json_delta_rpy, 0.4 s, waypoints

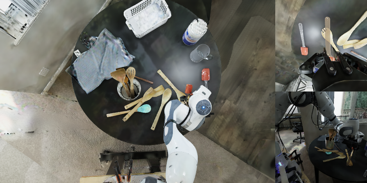R 615 -375 176, 18 -8 -98, -5 99 -9, 25. Camera 578 -54 1390, 7 -1 -100, -5 -100 0

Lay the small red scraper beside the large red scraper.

{"arm": {"position": {"x": -1.0, "y": -76.0, "z": -63.8}, "rotation": {"roll": -3.0, "pitch": 2.5, "yaw": -4.3}, "grip": 0.00}}
